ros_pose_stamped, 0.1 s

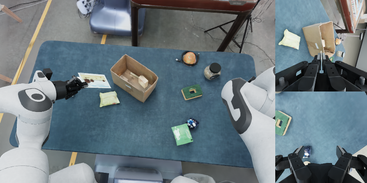R 396 -434 240, 0 1 -100, -64 -77 -1, 70. L 409 252 314, 53 -55 -65, 44 -47 76, 3. Camera 66 -10 1087, 40 3 -92, 10 -100 1
right_pose: {position: {x: 0.3956, y: -0.4336, z: 0.2399}, orientation: {x: -0.940, y: 0.340, z: 0.001, w: 0.003}}
right_gripper: {position: 0.0701}
left_pose: {position: {x: 0.4092, y: 0.2521, z: 0.3140}, orientation: {x: 0.843, y: 0.334, z: 0.160, w: 0.389}}
left_gripper: {position: 0.0027}

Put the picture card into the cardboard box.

right_pose: {position: {x: 0.3957, y: -0.4336, z: 0.2399}, orientation: {x: -0.940, y: 0.340, z: 0.002, w: 0.004}}
right_gripper: {position: 0.0702}
left_pose: {position: {x: 0.4313, y: 0.2304, z: 0.3206}, orientation: {x: 0.859, y: 0.356, z: 0.152, w: 0.335}}
left_gripper: {position: 0.0000}
